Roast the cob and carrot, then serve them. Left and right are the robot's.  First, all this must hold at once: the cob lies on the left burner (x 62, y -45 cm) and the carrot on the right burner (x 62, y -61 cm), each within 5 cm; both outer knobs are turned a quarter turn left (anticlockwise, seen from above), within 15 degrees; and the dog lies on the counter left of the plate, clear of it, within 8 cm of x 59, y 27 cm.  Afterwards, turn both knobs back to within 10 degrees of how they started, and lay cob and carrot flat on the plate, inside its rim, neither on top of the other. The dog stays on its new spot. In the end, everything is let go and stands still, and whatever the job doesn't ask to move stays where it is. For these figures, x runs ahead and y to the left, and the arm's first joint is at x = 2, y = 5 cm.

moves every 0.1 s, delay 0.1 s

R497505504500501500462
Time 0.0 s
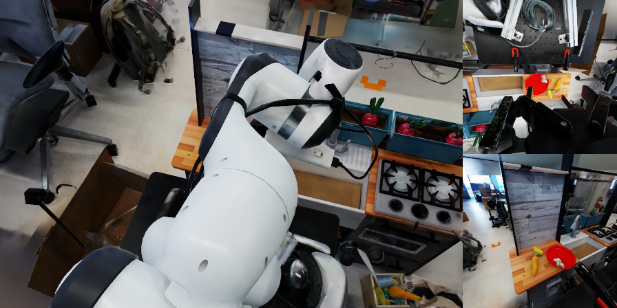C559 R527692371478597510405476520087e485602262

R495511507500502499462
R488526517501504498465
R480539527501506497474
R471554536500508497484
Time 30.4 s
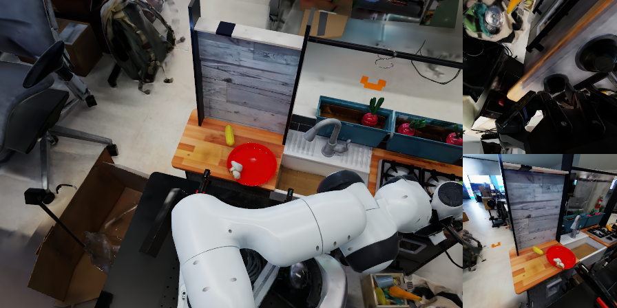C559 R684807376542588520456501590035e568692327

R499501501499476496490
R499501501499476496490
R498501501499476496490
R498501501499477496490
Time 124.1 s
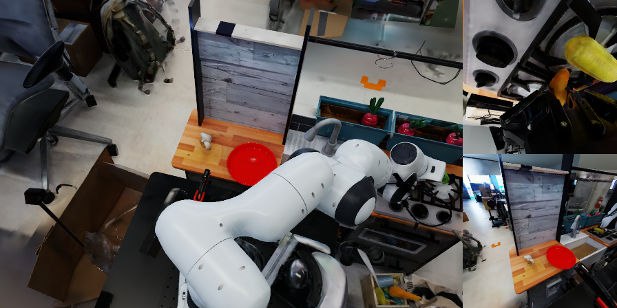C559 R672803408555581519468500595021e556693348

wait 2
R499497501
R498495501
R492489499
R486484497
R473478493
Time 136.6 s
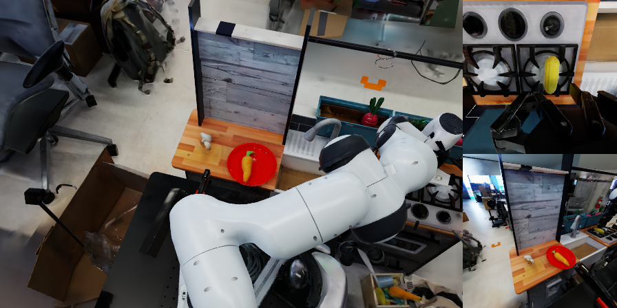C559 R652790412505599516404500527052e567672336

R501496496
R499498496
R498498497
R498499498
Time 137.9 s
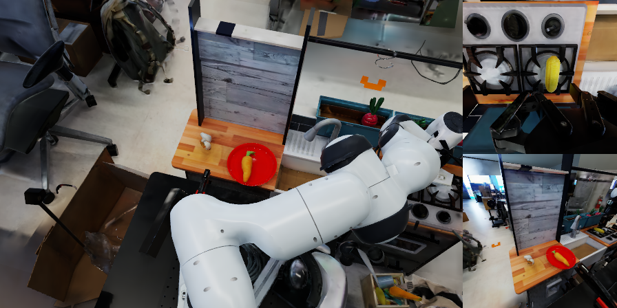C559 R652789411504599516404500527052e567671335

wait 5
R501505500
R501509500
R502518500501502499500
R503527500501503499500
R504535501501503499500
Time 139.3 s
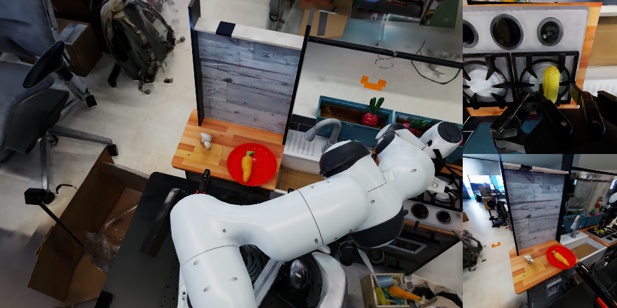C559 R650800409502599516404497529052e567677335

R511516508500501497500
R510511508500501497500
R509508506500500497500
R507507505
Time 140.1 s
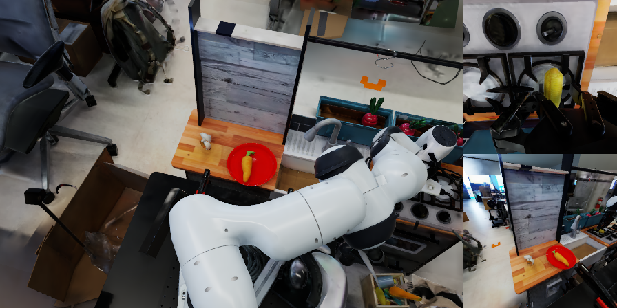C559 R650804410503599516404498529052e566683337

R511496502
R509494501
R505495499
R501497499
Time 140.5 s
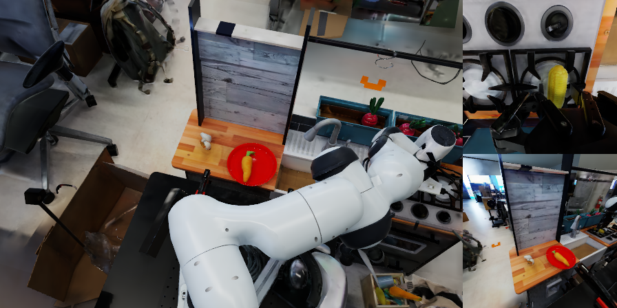C559 R653804411506598517404501530052e565686338

R499499499
R498500499
R498500499
R498500500
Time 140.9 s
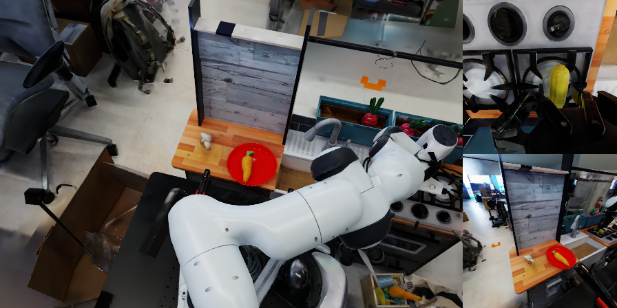C559 R653804411506599516404500530052e565686338

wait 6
R499500500500500500460
R499500499500500500460
R499500499500500500460
R499499500500500500461
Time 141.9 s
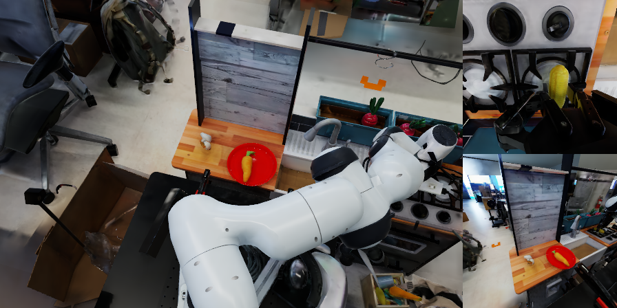C559 R652804411505599516404500529034e565686338

R500499500500500500470
R500499500500500500475
R500499500500500500475
R500499500500500500475
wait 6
R500495500
R500491500
R500480499
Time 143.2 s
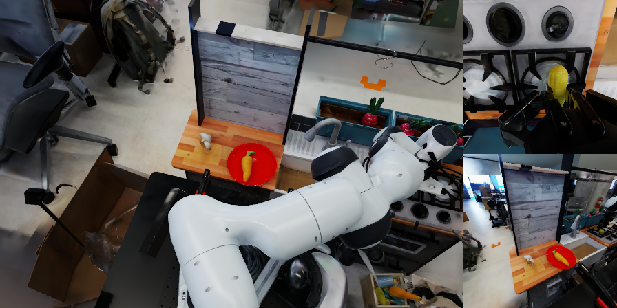C559 R652803411505599516404500529025e565684338

R500471499
R491464497
R481462496
R458468495500500501490
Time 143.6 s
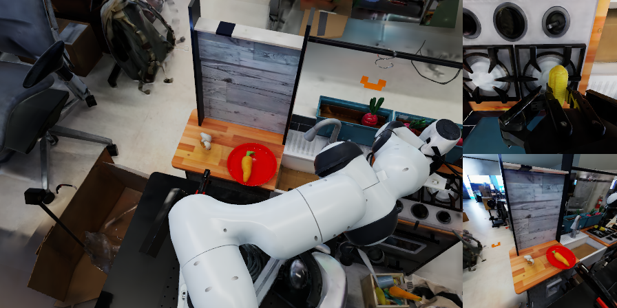C559 R652795412505598517404501528025e566676337

R439475493
R420483490499498500490
R408488488499497500490
R400491484498496500490
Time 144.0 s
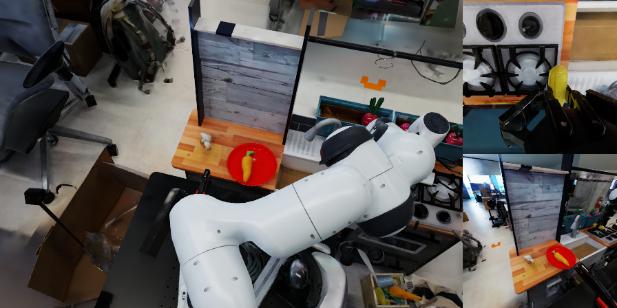C559 R638791414505598518404499527025e566661336

R397492483498496500490e473433509
R401489485498497498490e468439516
R405486488498497498490
R407484495499497497490
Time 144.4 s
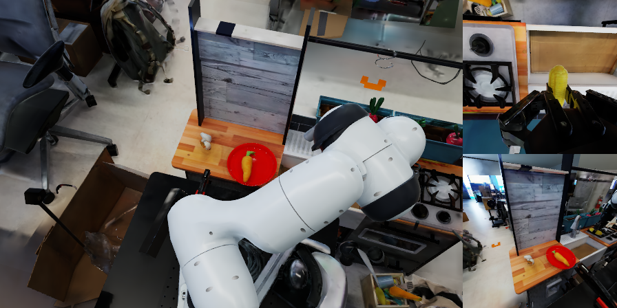C559 R608792411502598517403498523025e560646338

R410483500500496497490
R412484507500496497490
R413486514500496497490
R414487522501496497490
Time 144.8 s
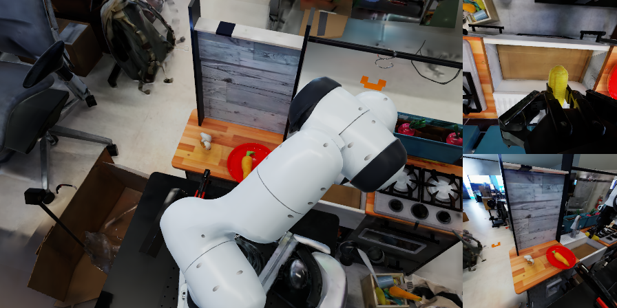C559 R576790411501599516402498520025e548635347

R415489527501495497490
R418495531501495498490
R421501533501496498490
R431509533502496498490e448507538
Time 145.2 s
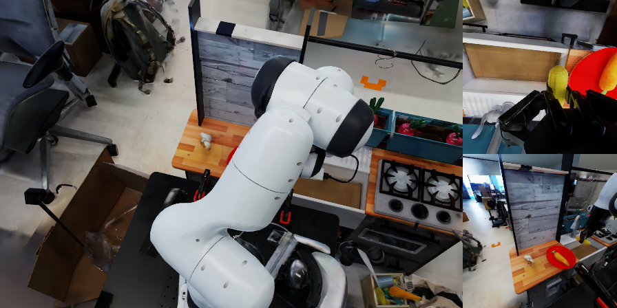C559 R550790417501599515401499515025e534631358

R440517533502497498490
R457519529502497498490
R471521525502498498490
R487517521503499499490
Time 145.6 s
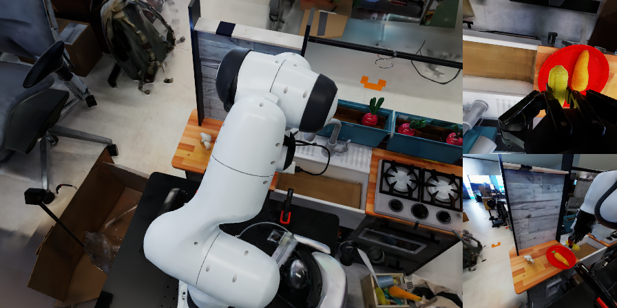C559 R534792421501599515401499513025e522632365

R497513520503499499490
R501509519503499499490
R500507519503499499490
R498506519503499499490
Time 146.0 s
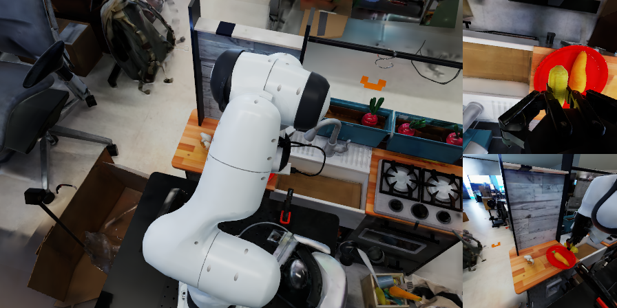C559 R533795421502599515401500513025e520634367

R496507519503499500490
R496507516
R496506512
R497504507
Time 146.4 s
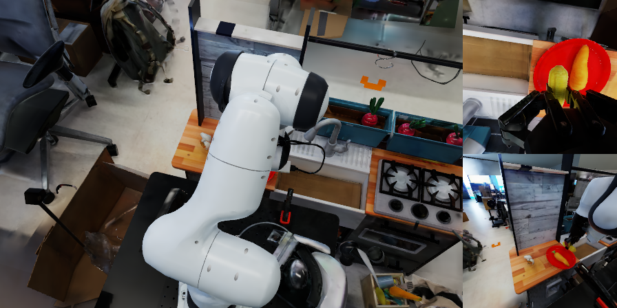C559 R533796425502599517401500512025e520635368

R498501503
hold
R499498499
R499497498
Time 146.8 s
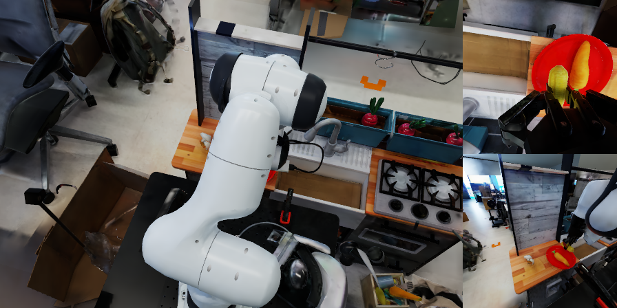C559 R532797427502598517401500512025e520637369

R499497498
R499497498
R500498498
R500498498
R500498498
R500498498
R500501497500501500490
R499504497500503500490
R498512496500506500490
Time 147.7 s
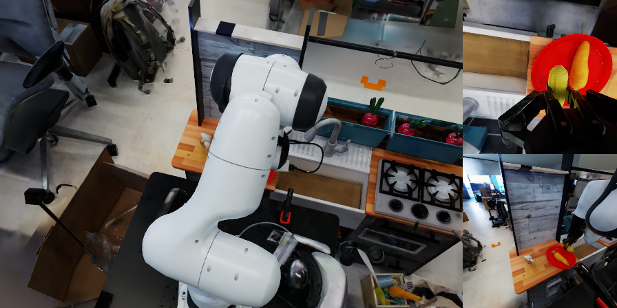C559 R532797426502598517401500513025e520637369

R498521496500508500490
R499529498500508499490
R500536500499507499490
R502536503500504498490
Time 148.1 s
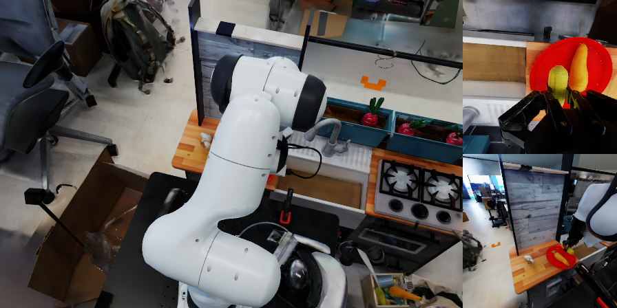C559 R531800425502599517402498519025e520639370

R504533507500502497490
R506526507500501497490
R506520507500501497490
R506514506500501497490
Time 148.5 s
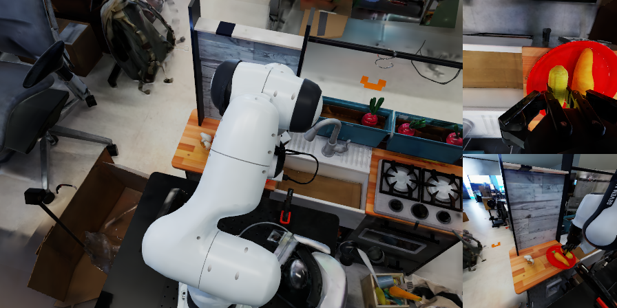C559 R530807424501599516402498521025e520645373

R506510505500501497490
R505509504500501497490
R505508504
R505508504
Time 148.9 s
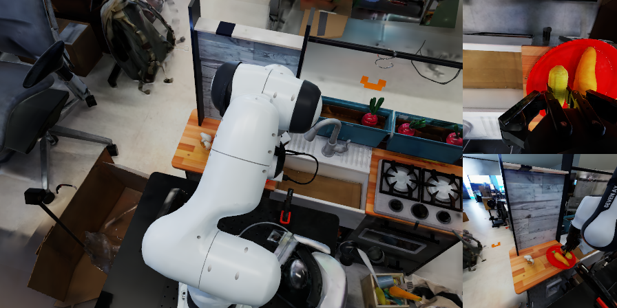C559 R531808425502599516402498522025e519647374

R503507503
R502506502
R501503501
R502501500
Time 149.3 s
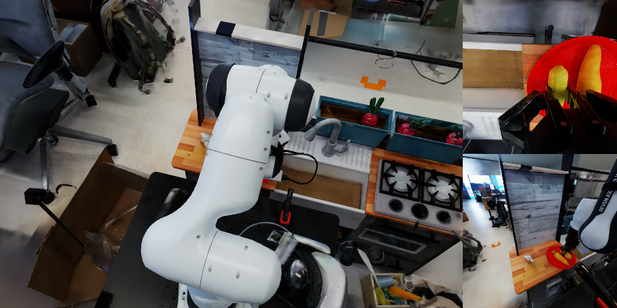C559 R531810426504599516403500522025e517649375

R502499500
R501498499
hold
hold
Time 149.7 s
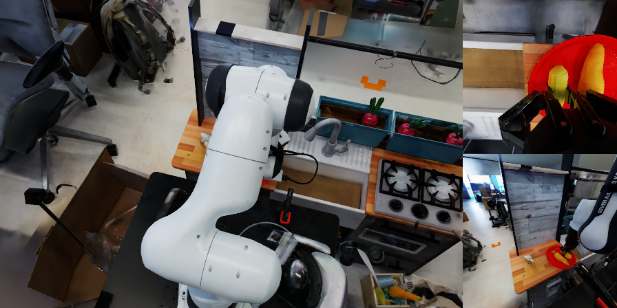C559 R532811426505599516403501522025e517649375

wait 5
R499498499500500501519
R499497499500500501519
R499497499500500501519
R499497499500500501511
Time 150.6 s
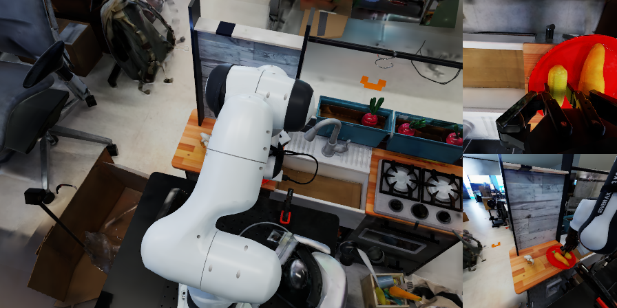C559 R532811426505599516403501523042e517649375

R499494499
R499491499
R499482498
R498474497
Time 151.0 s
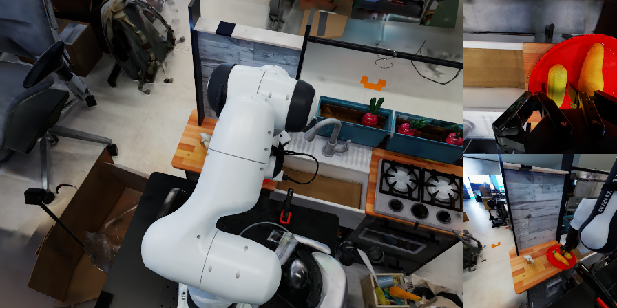C559 R532810426504598517403500523044e518648375

R495464497
R491456497497499500500
R482449502494499501500
R474445506492499501500
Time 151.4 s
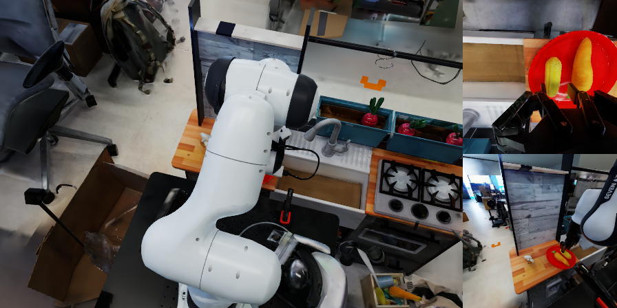C559 R531801427504598518403500522044e517641372

R465442514490500502500
R459442519488501501500
R458447520488502501500
R461452521489502501500
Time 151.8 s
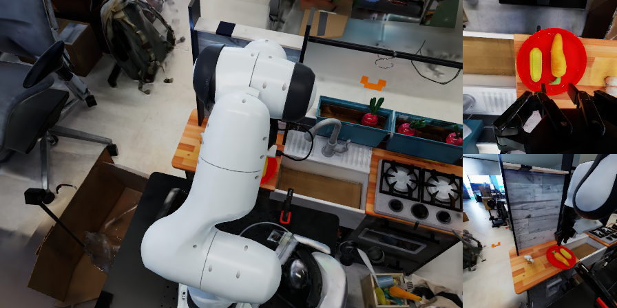C559 R520783433501600508402499520044e511627366

R471465517491503500500
R481476513493503500500
R491489508495503500500
R497497504496503500500
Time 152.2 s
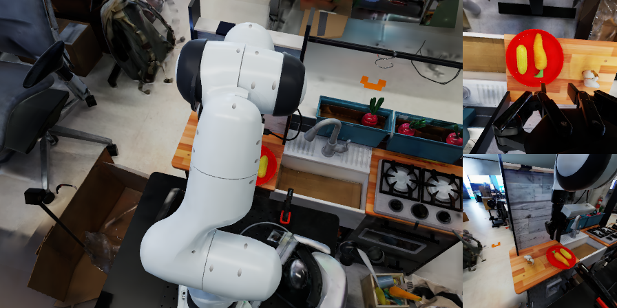C559 R512773437500600502402499519044e507621363

R499501503497503499500
R499501503498503499500
R499501504498503499500
R499501504498503499500
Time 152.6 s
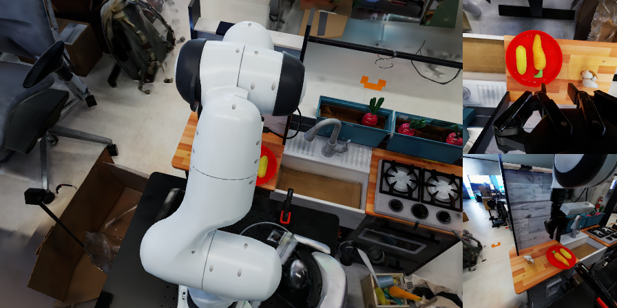C559 R512773437500600501402499520044e507621362

R499501504499503499500
R500502504
R501503502
R502504501
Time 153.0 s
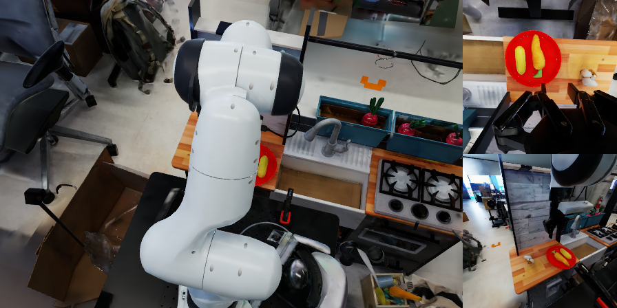C559 R511772438500600500403500522044e506621363

R502504500
R502503500
hold
hold
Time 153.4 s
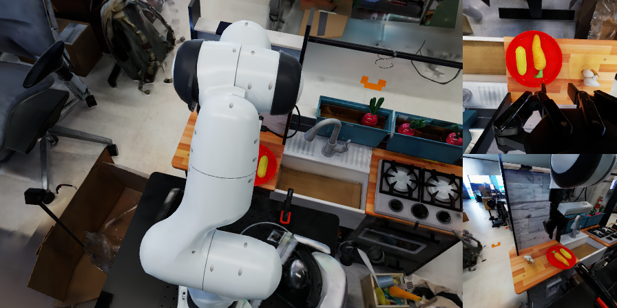C559 R512773438500600500403501523044e506621363

hold
hold
hold
hold
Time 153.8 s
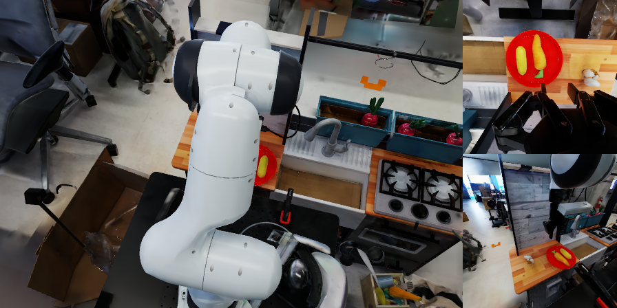C559 R512773438501600500403501523044e506621363

hold
hold
hold
hold
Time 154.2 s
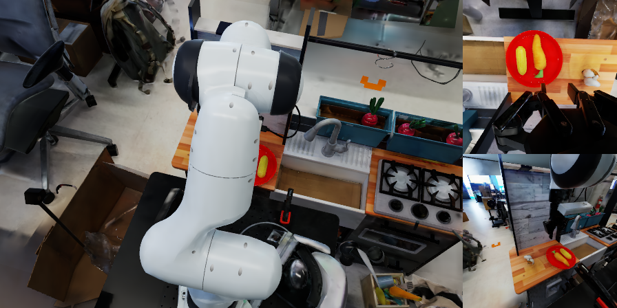C559 R512773438501600500403501523044e506621363

hold
hold
hold
hold
